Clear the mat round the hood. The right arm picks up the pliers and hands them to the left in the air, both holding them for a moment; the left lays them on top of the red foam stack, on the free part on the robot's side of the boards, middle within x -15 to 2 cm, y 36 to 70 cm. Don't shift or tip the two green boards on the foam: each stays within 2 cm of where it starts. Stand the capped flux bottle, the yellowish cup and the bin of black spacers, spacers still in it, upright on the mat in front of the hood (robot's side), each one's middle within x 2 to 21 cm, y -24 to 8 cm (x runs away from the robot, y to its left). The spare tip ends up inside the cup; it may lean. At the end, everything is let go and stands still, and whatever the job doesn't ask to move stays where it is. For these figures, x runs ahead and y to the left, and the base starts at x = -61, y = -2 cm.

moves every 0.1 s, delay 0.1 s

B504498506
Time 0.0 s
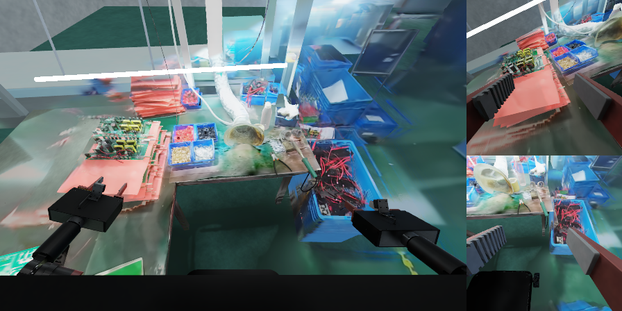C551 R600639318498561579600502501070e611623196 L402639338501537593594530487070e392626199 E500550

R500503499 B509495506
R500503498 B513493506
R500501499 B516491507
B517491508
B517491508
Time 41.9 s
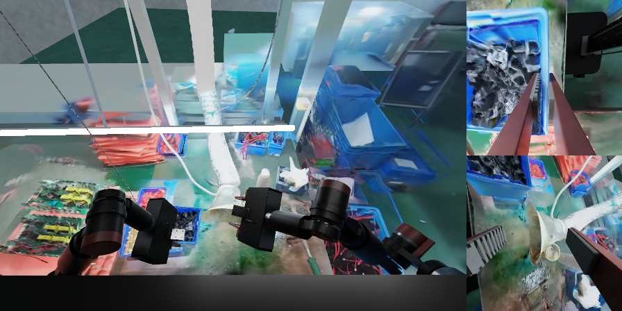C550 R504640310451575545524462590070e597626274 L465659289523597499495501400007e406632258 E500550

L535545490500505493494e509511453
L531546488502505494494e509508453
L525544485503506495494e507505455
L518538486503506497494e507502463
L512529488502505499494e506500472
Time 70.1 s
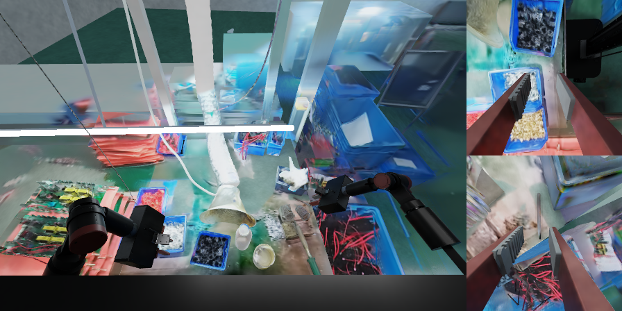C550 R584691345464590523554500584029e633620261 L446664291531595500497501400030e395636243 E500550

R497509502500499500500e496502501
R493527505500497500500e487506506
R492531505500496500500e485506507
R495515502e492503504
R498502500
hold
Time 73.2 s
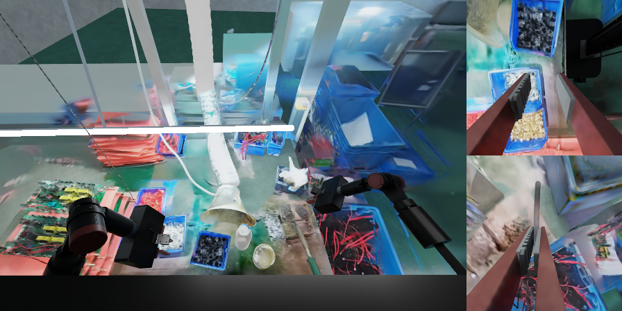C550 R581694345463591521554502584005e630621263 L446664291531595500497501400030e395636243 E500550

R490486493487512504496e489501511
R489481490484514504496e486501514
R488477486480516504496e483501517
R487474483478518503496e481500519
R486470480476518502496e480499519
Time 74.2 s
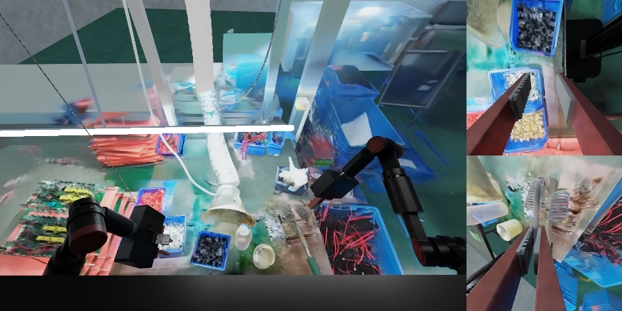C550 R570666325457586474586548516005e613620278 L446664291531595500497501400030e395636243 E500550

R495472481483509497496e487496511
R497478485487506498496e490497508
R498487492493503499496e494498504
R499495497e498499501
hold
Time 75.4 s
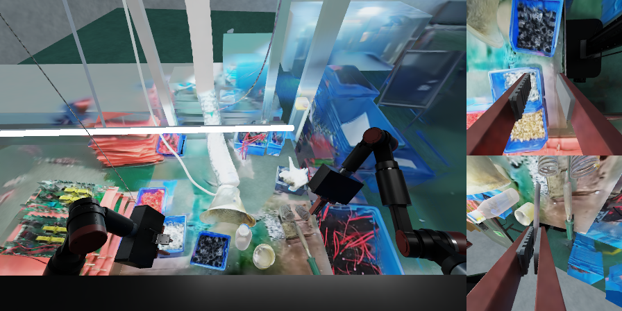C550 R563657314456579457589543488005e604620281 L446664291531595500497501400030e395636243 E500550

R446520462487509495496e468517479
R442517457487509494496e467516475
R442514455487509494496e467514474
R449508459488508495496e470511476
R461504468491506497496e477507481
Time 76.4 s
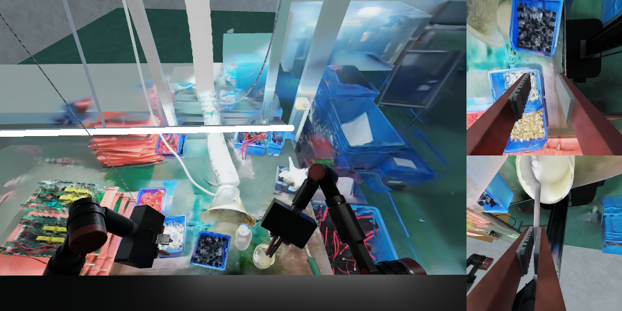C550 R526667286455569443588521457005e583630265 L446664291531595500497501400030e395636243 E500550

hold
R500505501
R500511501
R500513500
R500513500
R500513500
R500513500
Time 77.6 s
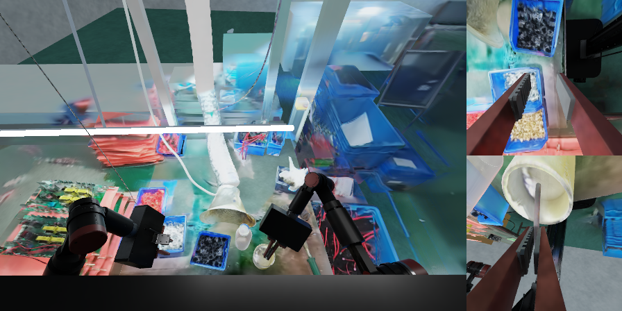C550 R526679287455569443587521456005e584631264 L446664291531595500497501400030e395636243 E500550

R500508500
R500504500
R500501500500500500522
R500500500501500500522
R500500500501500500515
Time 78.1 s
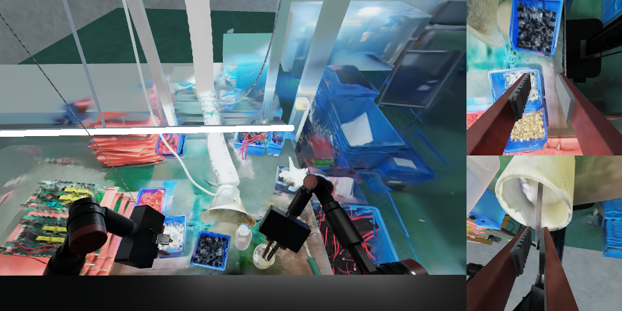C550 R526681287455569443587521456017e584631264 L446664291531595500497501400030e395636243 E500550

hold
hold
hold
hold
R500495500
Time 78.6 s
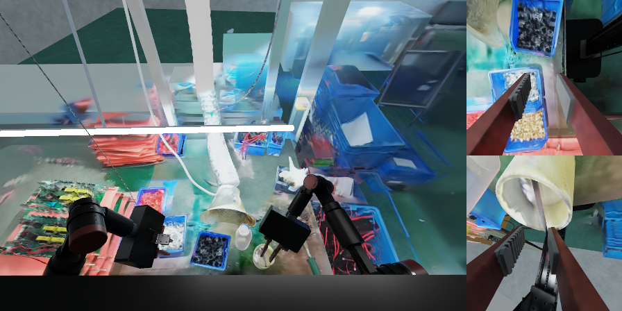C550 R526681287455569444587521456026e584631263 L446664291531595500497501400030e395636243 E500550

R500490500
R500488500
R500488500
R500488500
R500489500
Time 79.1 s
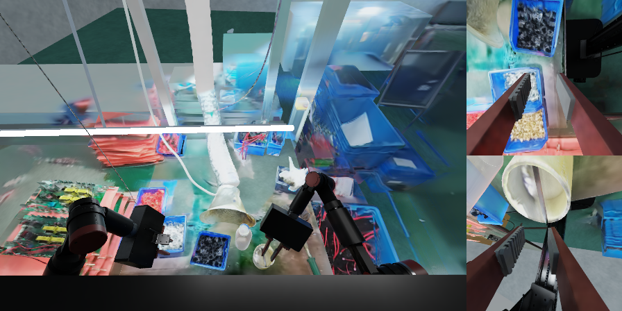C550 R526677286456570444588521457026e584631264 L446664291531595500497501400030e395636243 E500550

R500493500
hold
hold
hold
R517491503499500501500e511499503
R555471508e537498507
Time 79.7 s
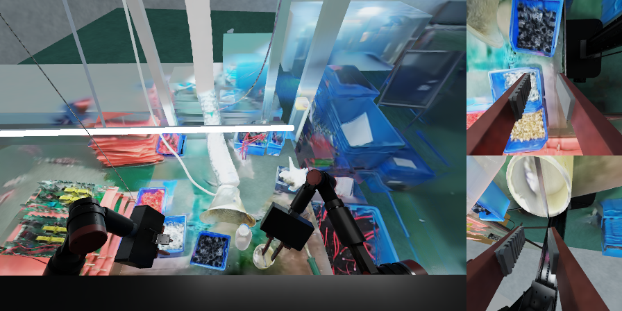C550 R527673286455569443588521457026e586631264 L446664290531595500497501400030e395636243 E500550

R583456508e556495508
R568464502e545494505
R529485500e519497501
R507497499
hold
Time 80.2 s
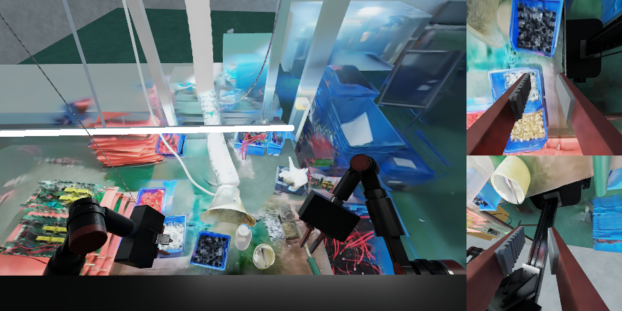C550 R554659289455569443588522457026e602629267 L446664291531595500497501400030e395636243 E500550

hold
hold
hold
hold
hold
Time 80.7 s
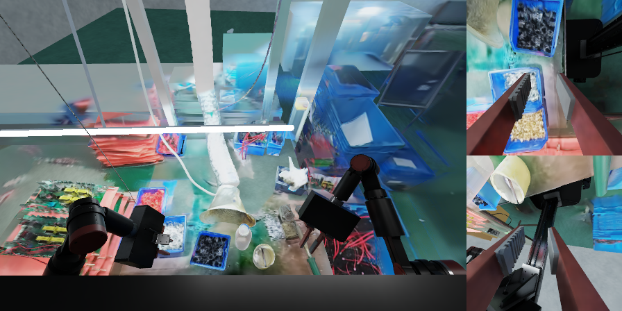C550 R554659288455569443588522457026e602629267 L446664291531595500497501400030e395636243 E500550

hold
hold
hold
hold
hold
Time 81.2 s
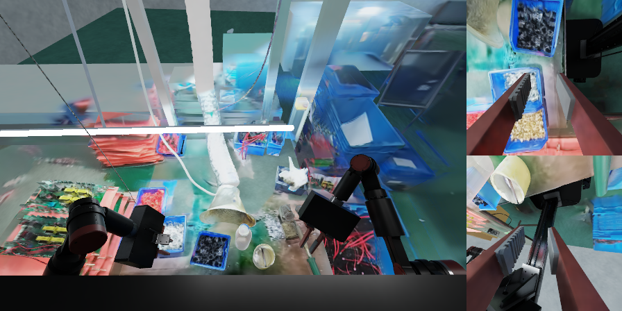C550 R554659288455569443588522457026e602629267 L446664291531595500497501400030e395636243 E500550

hold
hold
hold
hold
hold
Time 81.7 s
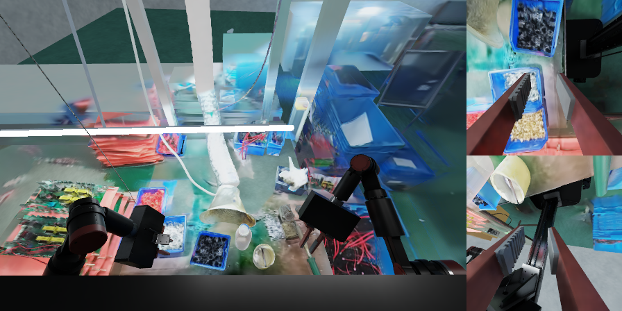C550 R554659288455569443588522457026e602629267 L446664291531595500497501400030e395636243 E500550

done
